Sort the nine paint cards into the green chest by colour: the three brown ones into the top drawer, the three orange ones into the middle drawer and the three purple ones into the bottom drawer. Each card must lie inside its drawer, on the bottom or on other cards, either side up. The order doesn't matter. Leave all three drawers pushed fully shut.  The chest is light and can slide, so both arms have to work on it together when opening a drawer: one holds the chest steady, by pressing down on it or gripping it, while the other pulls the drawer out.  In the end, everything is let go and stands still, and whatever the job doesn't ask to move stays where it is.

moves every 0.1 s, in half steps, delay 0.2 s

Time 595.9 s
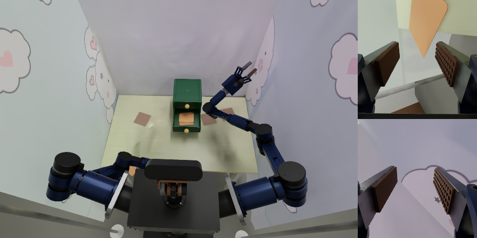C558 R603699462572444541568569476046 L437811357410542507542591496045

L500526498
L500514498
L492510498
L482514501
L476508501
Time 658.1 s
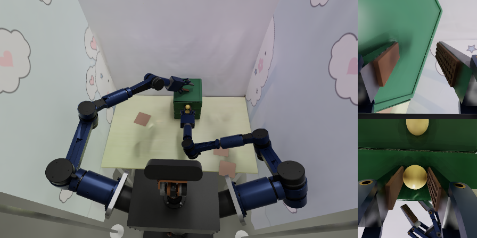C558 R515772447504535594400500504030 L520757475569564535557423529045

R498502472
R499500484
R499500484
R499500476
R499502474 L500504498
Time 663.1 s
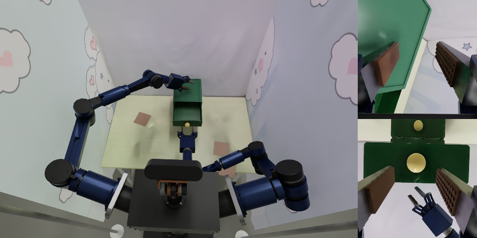C558 R513766407504535594400499504051 L520749473568564534557423529045

R500496498500500500495
R500496500
R500496500
R500496500
hold
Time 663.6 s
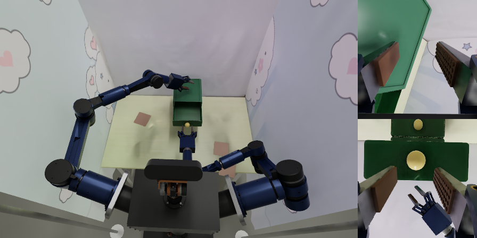C558 R513765406504535594400499504046 L520749473568564534557423529045

hold
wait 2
R522496507500506494500
R571482518499522480500
R601464520498534470500
R577464514499526478500
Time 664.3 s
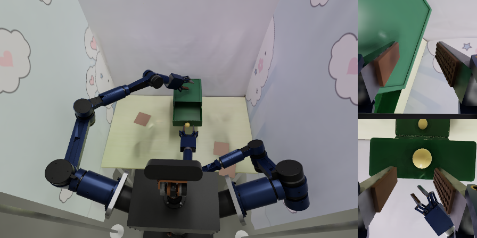C558 R518764407510536593401504509046 L520749473568564534557423529045

R526480507500508492500
R504496502
hold
hold
hold
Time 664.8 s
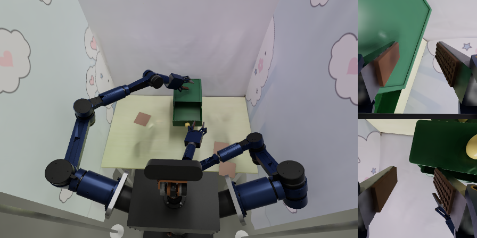C558 R531759410528534590404517523046 L520749473568564534557423529045

R502506500498502498500
R508524496494506492500
R515546489485508487500
R523566481477512483500
R532580472473516479500
R538590460467518476500
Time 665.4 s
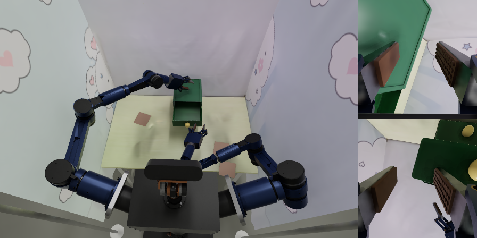C558 R533766408535539585407526526046 L520749473568564534557423529045

R543592446460522474500
R546588431458524472500
R545582417456522472500
R545574407455524474500
R540562398455524476500
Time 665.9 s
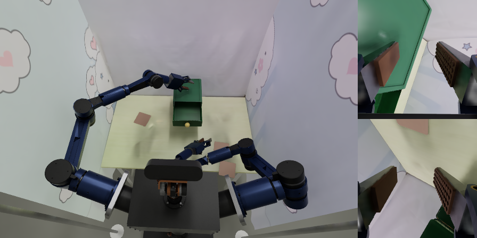C558 R546791394561553558423558528046 L520749473568564534557423529045

R532548394455524478500
R526536392457524482500
R520524401461520486500
R513516411465518488500
R508510425473516489500
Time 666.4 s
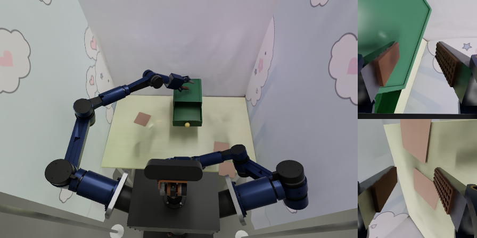C558 R556805366582555517443581513046 L520749473568564534557423529045

R503504446482510493500
R500502470490506497500
R501500490
hold
hold
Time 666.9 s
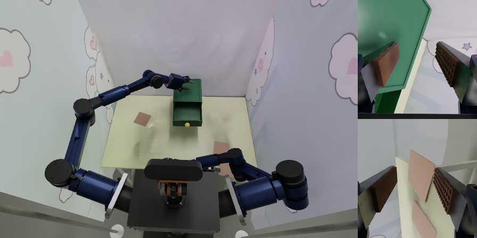C558 R557807351586551498449586503046 L520749473568564534557423529045

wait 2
R500512500
R502524500
R502528498
R502528498
R502526498
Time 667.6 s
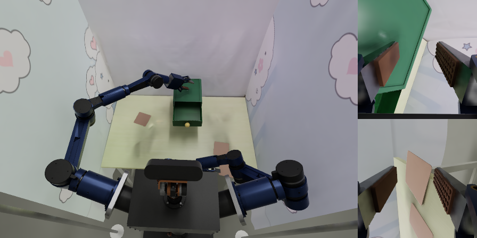C558 R558810351586550498450586502046 L520749473568564534557423529045

R502526498
R502526498
R502520498
R510516497
R518516497
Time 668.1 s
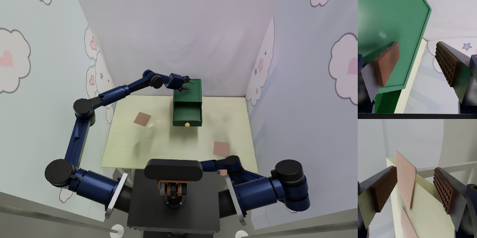C558 R558817351586550498450586502046 L520749473568564534557423529045

R524508499
R526502499
R530500500
R530500500
R530502500
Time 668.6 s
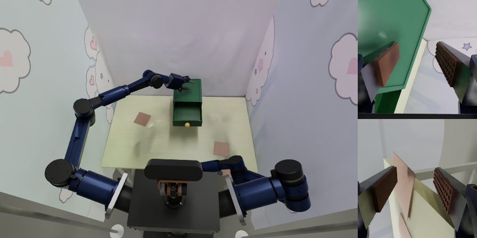C558 R563820350586551498449586502046 L520749473568564534557423529045

R520500501
R516500501
R518500499
R512496499500500500495
R504492500500500500495
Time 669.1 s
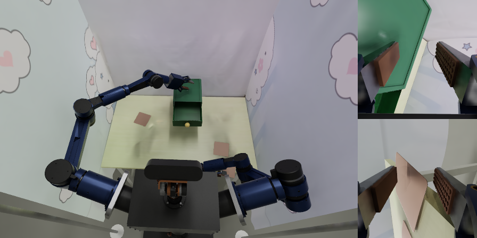C558 R569820350586551498449586502046 L520749473568564534557423529045

R500486500500500500489
R500480502500500500489
R504478502500500500489
R506476502500500500489
R508474502500500500489
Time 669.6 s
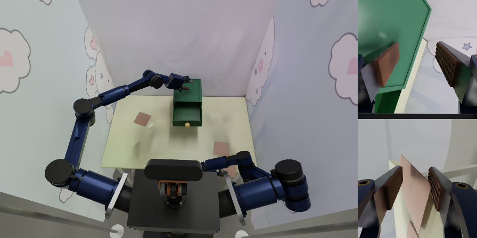C558 R570816350586551498449586502031 L520749473568564534557423529045

R508474502500500500489
R510476501500500500489
R510476501500500500491
R506486502500500500494
R502484502500500500495
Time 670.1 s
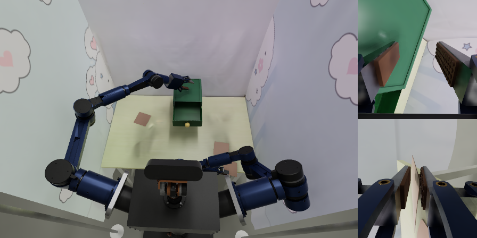C558 R573809349586551498449586502010 L520749473568564534557423529045

R502476500500500500495
R500474502
R500472502
R500472502
R500484502502500500505
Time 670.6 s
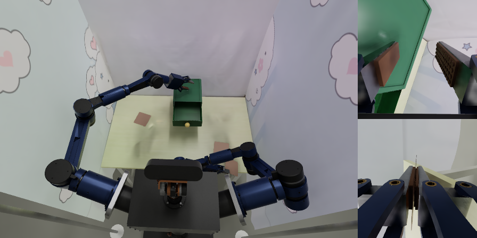C558 R573804349586551497449586501001 L520749473568564534557423529045

R500496502
hold
hold
R500500506500498500500
R497498526500492502500
R495496552502484504500
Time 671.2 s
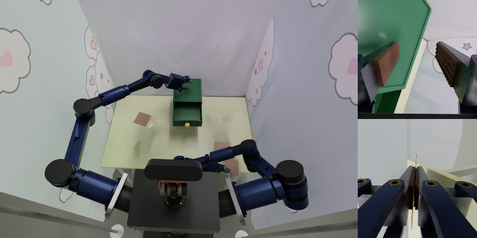C558 R573801350586551498449586502001 L520749473568564534557423529045

R492490575506478506500
R487482593508472504500
R482470609510466501500
R477458619510464501500
R473442626512460497500
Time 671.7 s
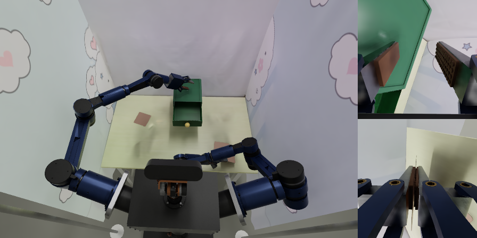C558 R571797369583553518447585494001 L520749473568564534557423529045

R471426628516458491500
R467414620515458489500
R464400612517460485500
R464390602519464481500
R463386584519468479500
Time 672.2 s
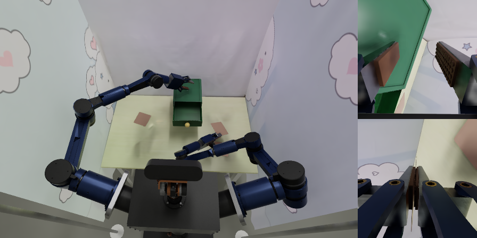C558 R562778403571543555458590485001 L520749473568564534557423529045

R464386568519472479500
R467392554519476479500
R474404541517480481500
R479420527515486485500
R485440517511490489500
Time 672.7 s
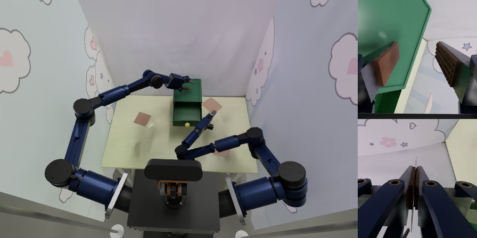C558 R553748423558517579482598492001 L520749473568564534557423529045

R492468508506494494500
R498488502
hold
hold
hold
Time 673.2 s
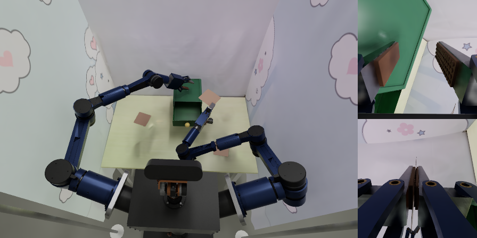C558 R550737426554508584489599498001 L520749473568564534557423529045

hold
R498502502498500498500
R492502504496496492500
R482502505491492488500
R474506507487488483500
R468506510483484477500
R463506510481482475500
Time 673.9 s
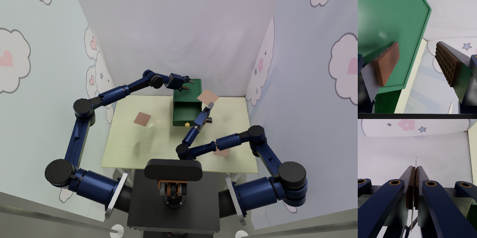C558 R547737427551508586497600492001 L520749473568564534557423529045

R457508510480480471500
R453506511482476467500
R448506509482474465500
R448506505482476463500
R446504503484476463500
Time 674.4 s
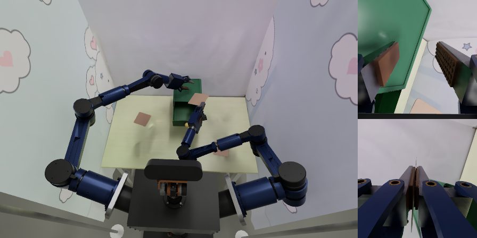C558 R535739430535513593529593476001 L520749473568564534557423529045

R444504501486474463500
R448502499490474463500
R452500497492476464500
R458502496492478468500
R462500496495482474500
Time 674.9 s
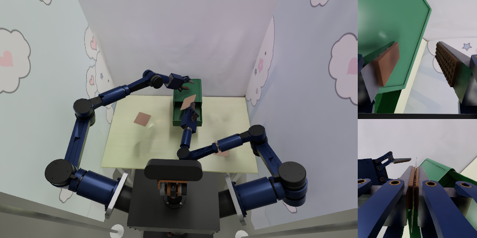C558 R520740431517516597567571477001 L520749473568564534557423529045

R470500496497486478500
R476500495499488484500
R486500497500494492500
hold
hold
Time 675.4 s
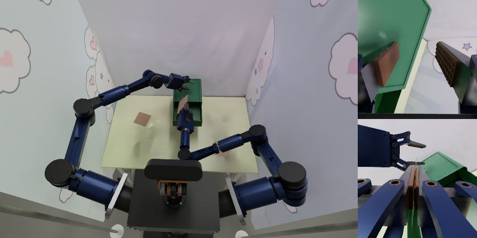C558 R512740430506517598583554486001 L520749473568564534557423529045

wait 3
R500512502498498498500
R498524502496496498500
R498528502496496498500
R498528504496498498500
R498528502494498498500
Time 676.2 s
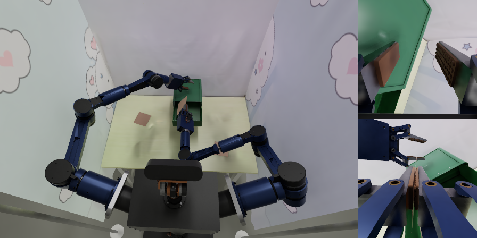C558 R511744430504519598584552487001 L520749473568564534557423529045

R498518500
R500518504496500500500
R500524506494500500500
R502526506494500500500
R502526506494500500500
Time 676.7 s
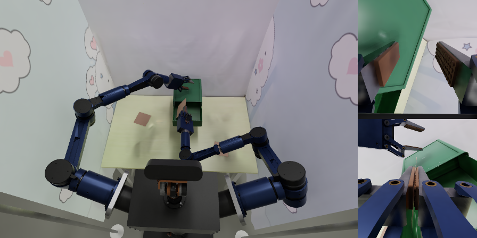C558 R510750430502523597585551486001 L520749473568564534557423529045

R500516504
R500512502
R500514502
R500510502500500500540
R500502500500500500540
